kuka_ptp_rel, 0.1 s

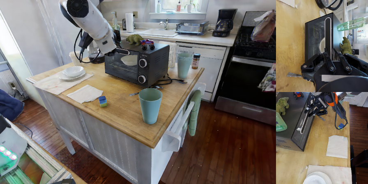R joints -6 0 -2 -138 113 158 -24, 591 -60 211, 76 24 -60, 63 -8 77, 27. Camera 12 -551 413, 71 46 -54, 52 -85 -4

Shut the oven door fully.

PTP_REL {A1 0.01, A2 0.01, A3 -0.03, A4 0.00, A5 0.04, A6 -0.04, A7 -0.06}
GRIP(26.9)
